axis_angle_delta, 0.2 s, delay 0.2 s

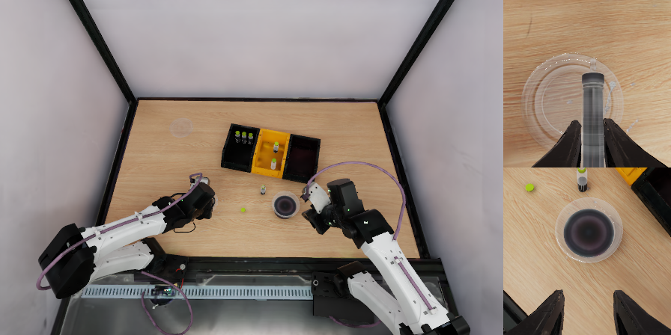R 187 -168 160, 37 43 -82, 76 -65 1, 35. L 214 181 65, 55 -9 -83, -4 -100 8, 15. Camera -133 -22 968, 49 5 -87, 11 -99 0

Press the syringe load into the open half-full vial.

right position: 0.0 0.0 0.0; gripper: 3.6
left position: 1.1 1.3 -0.1; rotation: 0.68 -0.66 0.33 6.7; gripper: 0.0
